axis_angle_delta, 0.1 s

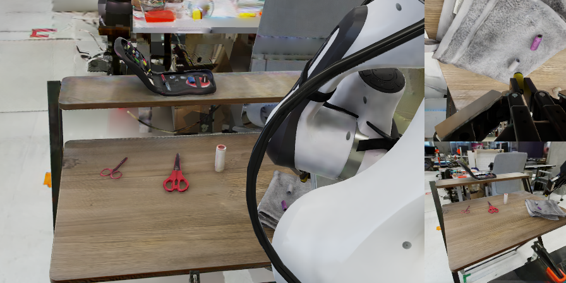R 553 -85 110, 50 5 -86, -10 100 0, 11. Camera -254 204 704, 83 -10 -54, -9 -99 5

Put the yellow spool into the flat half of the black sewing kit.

position: 3.4 3.0 1.6; rotation: -0.05 0.56 -0.83 0.5; gripper: 0.0
